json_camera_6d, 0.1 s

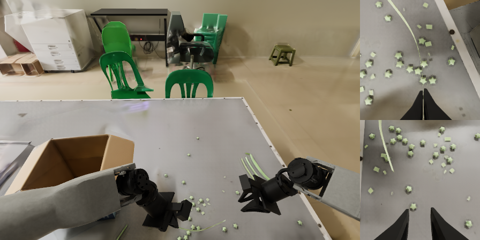R 202 270 565, -58 62 52, 1 -63 78, 26. L -16 319 540, 50 77 39, -33 59 -73, 2. Base. Camera 693, 1 -78 -63
{"right": {"position": [0.202, 0.270, 0.565], "rotation": [-0.811, -0.462, -0.360, 0.014, -0.630, 0.777], "gripper": 0.026}, "left": {"position": [-0.016, 0.319, 0.540], "rotation": [0.798, -0.237, -0.554, -0.332, 0.594, -0.733], "gripper": 0.002}, "base": [0.000, 0.000, 0.000]}

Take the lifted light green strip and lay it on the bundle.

{"right": {"position": [0.178, 0.273, 0.548], "rotation": [-0.819, -0.415, -0.395, -0.065, -0.617, 0.784], "gripper": 0.026}, "left": {"position": [0.005, 0.310, 0.546], "rotation": [0.783, -0.222, -0.580, -0.369, 0.585, -0.722], "gripper": 0.000}, "base": [0.000, 0.000, 0.000]}
